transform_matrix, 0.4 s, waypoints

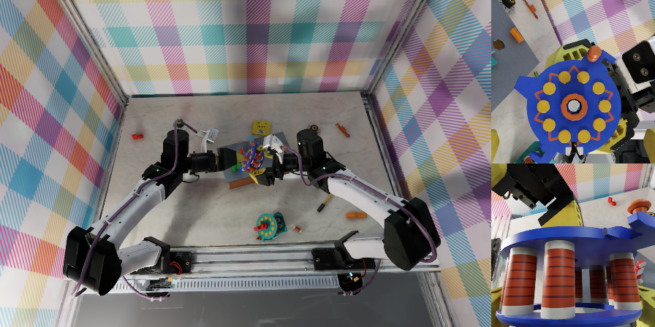R 255 -15 224, 17 94 -30, 97 -21 -13, 77. L 253 51 253, 22 -94 -27, -39 -34 86, 99. Camera -162 21 959, 49 -1 -87, -2 -100 -1
right matrix: 0.181 0.969 0.169 0.255 0.266 -0.214 0.940 -0.015 0.947 -0.126 -0.296 0.224; gripper: 0.077
left matrix: 0.894 -0.388 0.222 0.253 0.083 -0.343 -0.936 0.051 0.440 0.855 -0.274 0.253; gripper: 0.099

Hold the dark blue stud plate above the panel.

right matrix: 0.184 0.967 0.174 0.256 0.272 -0.220 0.937 -0.015 0.945 -0.125 -0.304 0.223; gripper: 0.036
left matrix: 0.894 -0.389 0.225 0.255 0.085 -0.344 -0.935 0.035 0.441 0.855 -0.274 0.250; gripper: 0.100
